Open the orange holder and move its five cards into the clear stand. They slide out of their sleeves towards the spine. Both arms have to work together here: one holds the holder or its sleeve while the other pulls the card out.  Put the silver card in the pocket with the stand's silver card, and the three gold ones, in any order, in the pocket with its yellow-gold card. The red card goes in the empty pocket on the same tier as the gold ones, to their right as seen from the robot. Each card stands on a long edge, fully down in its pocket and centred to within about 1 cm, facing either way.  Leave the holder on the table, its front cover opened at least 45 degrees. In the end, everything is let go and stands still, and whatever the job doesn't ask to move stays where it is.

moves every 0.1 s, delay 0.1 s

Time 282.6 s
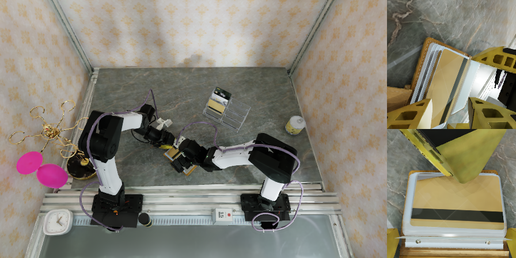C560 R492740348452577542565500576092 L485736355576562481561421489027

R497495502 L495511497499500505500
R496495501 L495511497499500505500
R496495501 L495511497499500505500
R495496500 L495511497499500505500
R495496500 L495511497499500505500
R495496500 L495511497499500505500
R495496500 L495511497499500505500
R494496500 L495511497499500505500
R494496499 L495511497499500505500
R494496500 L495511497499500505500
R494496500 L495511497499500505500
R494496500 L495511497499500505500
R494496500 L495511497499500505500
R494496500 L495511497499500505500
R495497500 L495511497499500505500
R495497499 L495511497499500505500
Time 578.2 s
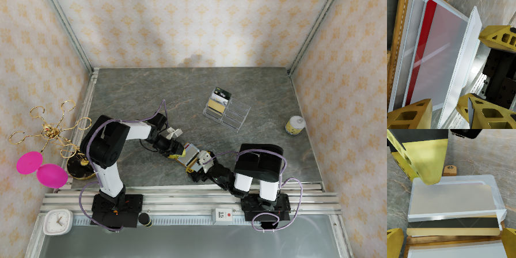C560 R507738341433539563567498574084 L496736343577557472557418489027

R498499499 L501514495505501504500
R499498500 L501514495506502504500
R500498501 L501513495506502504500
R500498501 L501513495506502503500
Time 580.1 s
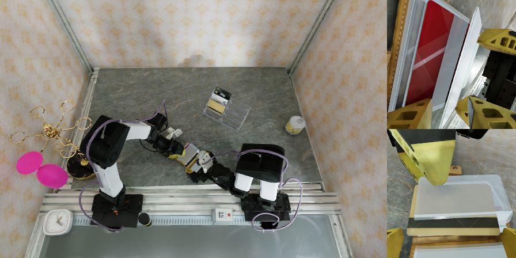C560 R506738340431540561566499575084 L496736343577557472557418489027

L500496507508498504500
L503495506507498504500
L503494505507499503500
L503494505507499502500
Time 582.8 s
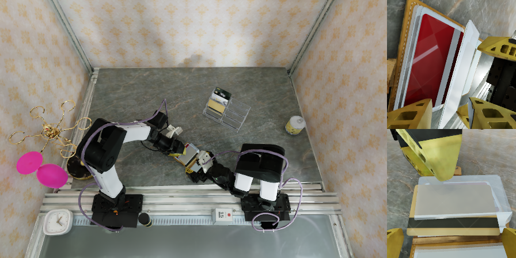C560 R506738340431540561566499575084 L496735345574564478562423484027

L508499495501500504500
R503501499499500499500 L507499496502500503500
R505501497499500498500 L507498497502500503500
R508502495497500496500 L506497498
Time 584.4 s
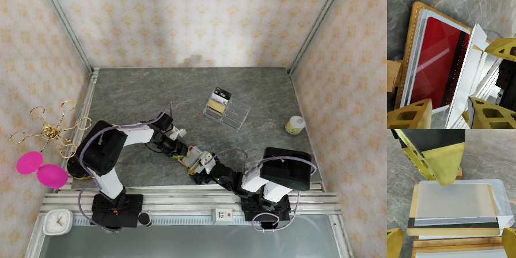C560 R509736337433546558566500576084 L500735342571567478565426483027

R506509496498499497500
R503506498
R502505498
R501504499
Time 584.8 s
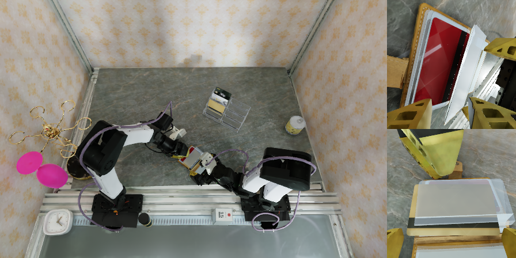C560 R511738336434548558565499576084 L499735342571567478565426483027

R501503499
R501502499
hold
hold
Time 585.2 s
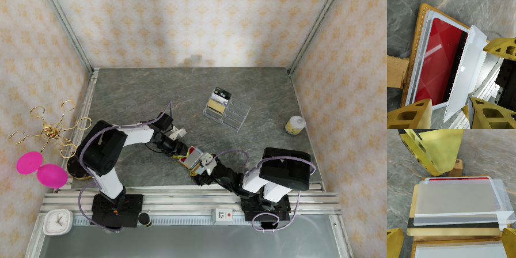C560 R511738336434549557565499576084 L499735342571567479565426483027

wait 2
L507499498
L513499496500498500500
L517500495
L517500494500498501500
L513501495
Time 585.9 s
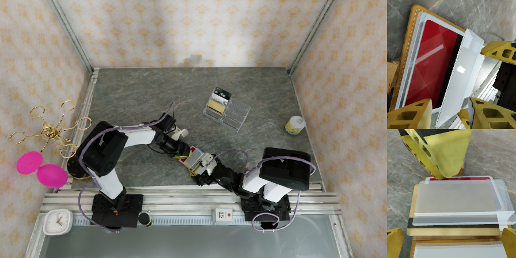C560 R512739336434549557565499576085 L502735342570569480567427483027

R499499501 L513499494
R498497501 L512497494500500497500
R497497501 L511496494500501496500
R497496502 L510497494500502495500
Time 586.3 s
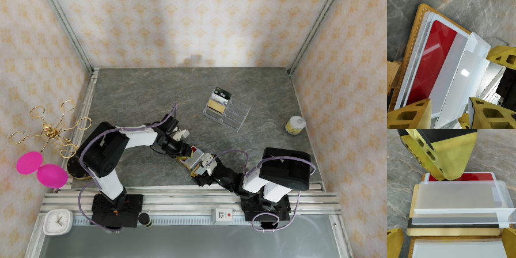C560 R512739336435550557565499576085 L503737342567572483570430486027

R497496502 L510498494500503494500
R497496502 L510501493500503494500
R497496501 L510505493500503494500
R497496501 L509505492499503495500
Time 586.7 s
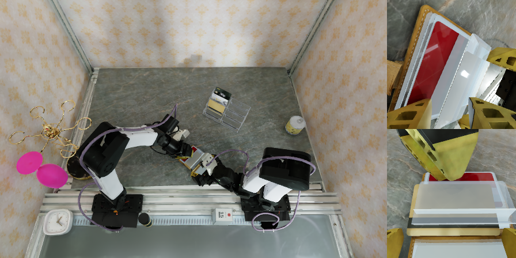C560 R512739336435550557566499576085 L503737343568572484570430486027

R496496501 L506507491498503497500
R496496501 L504509489497503498500
R497496501 L502512488497503499500
R497496500 L501514488496503500500
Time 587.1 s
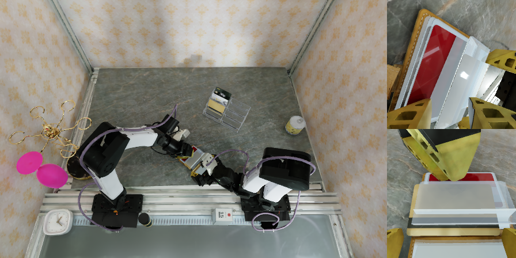C560 R512739336435550557566499575085 L504737343568571485570430485027

R497496500 L500514487496503501500
R497497501 L500514487496503501500
R497497501 L500514487495502501500
R497496501 L500514487495502501500
R497497500 L500514487495503501500
R497497500 L500514487495503501500
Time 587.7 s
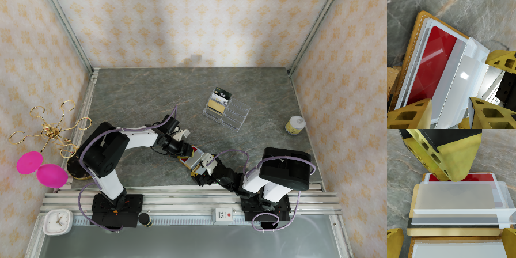C560 R512739336435550557565499576085 L504737343569571485570430485027

R498497501 L499512488495502500500
R498497501 L499512488495502501500
R498497501 L499512488495502501500
R498497501 L499512488495502501500
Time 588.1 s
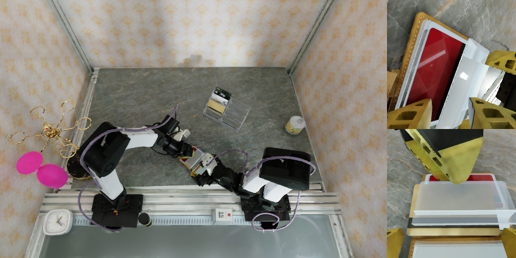C560 R512739336435550557565499576085 L504737343569571485569430484028

R498497501 L499512488495502501500
R498497501 L498512488495502501500
R498497501 L498512488495502501500
R498497501 L498512488495502501500
R498497501 L498512488495502501500
R498497501 L498512488495502502500
R498497501 L495513493495502502500
R498497501 L492514498495502502500
R498497501 L491514499495502502500
R499498500 L491514499496502503500
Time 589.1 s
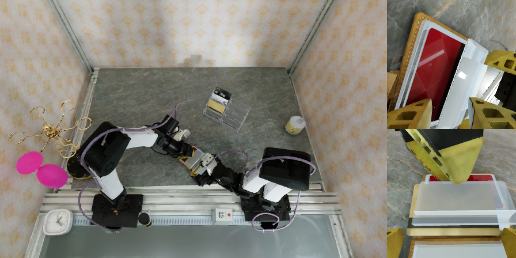C560 R512739336435550557565499576085 L505737343570569484568428485028

R501498499 L491515499497501504500
R503499497 L491515498498501505500
R506499495 L491515498498501505500
R509500493 L491515498498501505500
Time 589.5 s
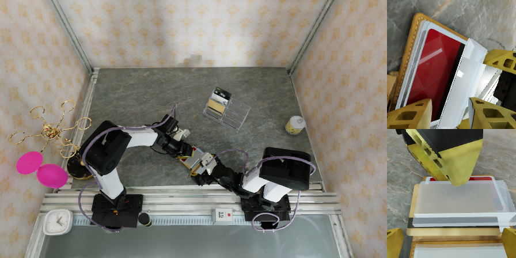C560 R512739336435550557566499576085 L505737343571568483566427485027

R513500491500499499500 L491515499498500506500
R516503488 L491515498498500506500
R519507488498499497500 L491515498498500507500
R518508488498499497500 L490516499498499507500
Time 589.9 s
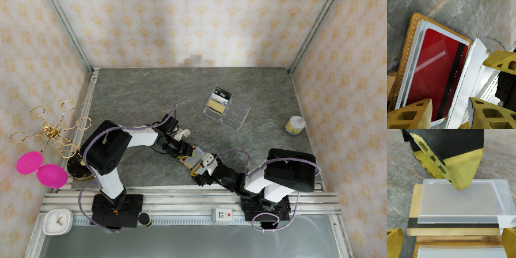C560 R512737335433548557564499577085 L505737343572567481565425484027

R519509488497499497500 L490516499498499507500
R520511487497499496500 L489517499499499508500
R521511487497499496500 L489516499499498508500
R518511488497500496500 L488517500500498509500
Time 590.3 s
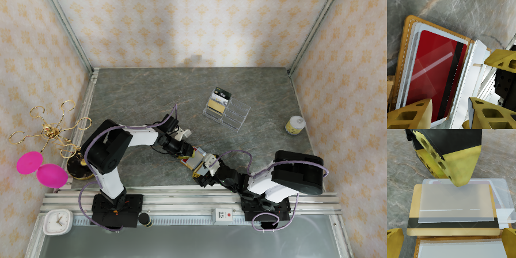C560 R514736334433548556564499577085 L506736342573565479563424484027

R516512490497500497500 L487517502500497509500
R515513492497501497500 L487517503500497509500
R514512492497501497500 L487517503500497509500
R513512493497501497500 L487516503500497509500
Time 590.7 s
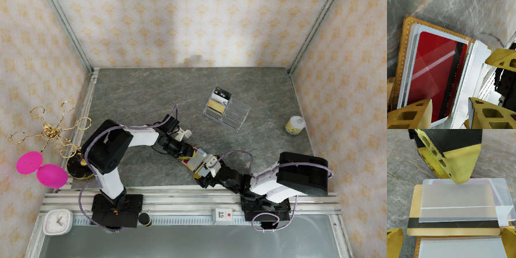C560 R515736333432548556563498578085 L506736342573565478562424483027

R514512493497501497500 L487516503500496509500
R512510494497501498500 L487516503500496509500
R509508496 L487516503500496509500
R506507498 L487516502499496509500
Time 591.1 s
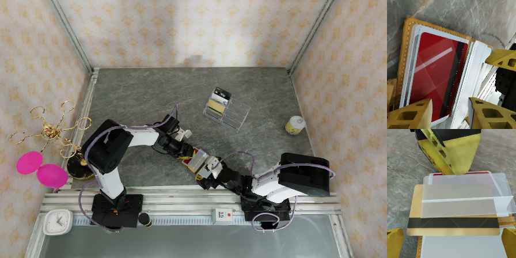C560 R517737332432549555563499578085 L506736342573565479563424483027

R505506500 L488515502499497508500
R505506501 L487515502499497508500
R505506501 L488515502499497508500
R504506501 L488515502499497508500
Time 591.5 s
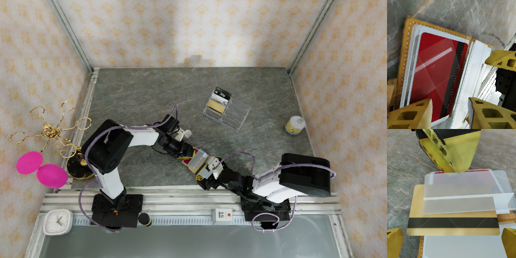C560 R517737331432549555563500578085 L506736342573565479563424483027

R504505501 L488515502499496508500
R504505501 L488515502499496509500
R504505501 L488515502499496508500
R503504501 L488515502499496509500
R503504501 L488515502499496508500
R503504501 L488515502499496508500
R502504501 L488515502499496508500
R502503500 L488515502499496508500
R501503500 L488515502499496508500
R501502500 L488515502499496508500
L488515502499496509500
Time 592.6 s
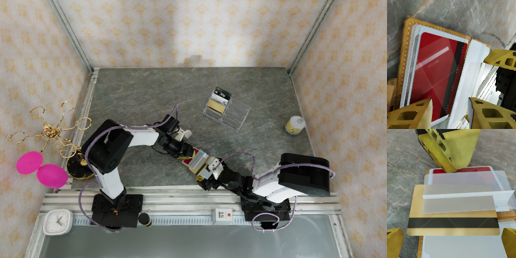C560 R518738331433550554563500578085 L506736342573565479563424483027

L488515502499496508500
L488515502499496509500
R501502500 L488515502499496509500
R501504500501499500500 L488515502499496508500
R500502500501500499500 L488515502499496508500
R499499501 L487515502499496509500
R499497500 L487515502499496509500
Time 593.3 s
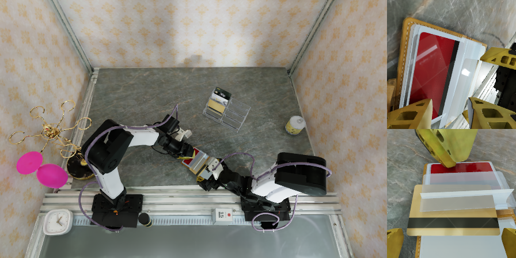C560 R518740331434552555563499577085 L506736342573565479562424482027

R499497500 L487515502499496509500
R499498500 L487515502499496509500
R499498500 L487515502499496509500
R499497500 L487515502499496509500
R499498500 L487515502499496509500
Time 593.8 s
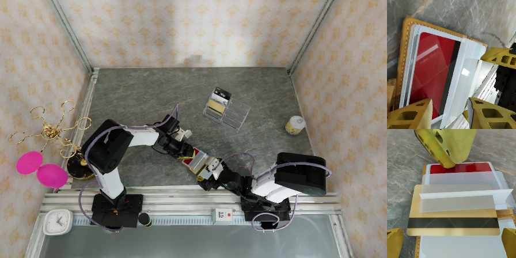C560 R518740331434552555563499577085 L506736342573565479562424482027

R499498500 L487515502499496509500
R499498500 L487515502499496509500
L487515502499496509500
L487515502499496509500
L487515502499496509500
L488515502499496509500
R499498501 L490508502499495506500
R499496501499500500500 L493500502499493504500
R499495501499501499500 L495496502499493502500
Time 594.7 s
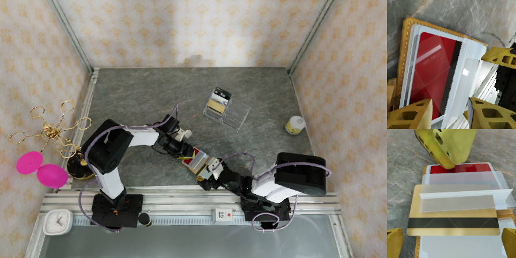C560 R518739331434551555563499577085 L506736342573565479562424482027

R499495501 L497492502499492500500
R499498501498501497500 L500492501500493500500
R498500501497501497500 L502492500499494499500
R496498502 L505492498499495498500
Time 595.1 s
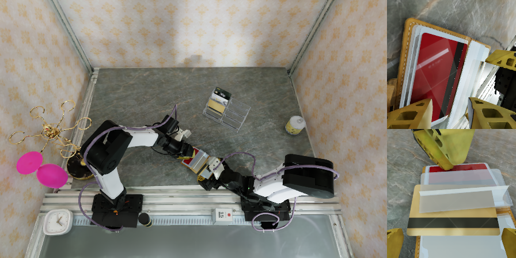C560 R519738331435552555564498577085 L506736342573565481563424485027

R495498502 L506493496499496497500
R495498501 L508493494500497497500
R494497501 L508493492500498497500
R495496501 L507492492499498497500
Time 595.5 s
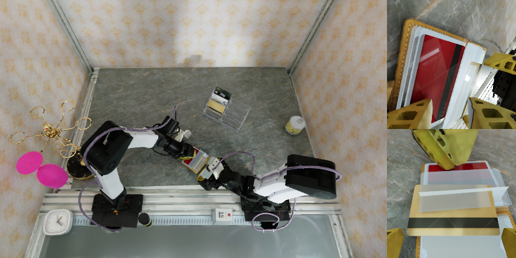C560 R519739331436553555564497577085 L507737342574565483564424488027

R496496501 L508492490
R497498499 L509492487
R497498499 L510492485500501497500
R497499499 L508493486500501497500
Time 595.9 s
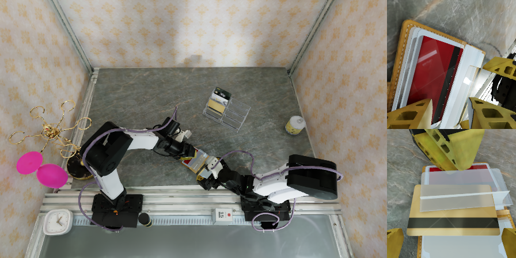C560 R518738331436554555564497577085 L509737342575565485564424489027

R498499500 L506493488499501497500
R498498499 L505493488498502497500
R497498499 L505493488498502497500
R498498499 L505493488498503497500
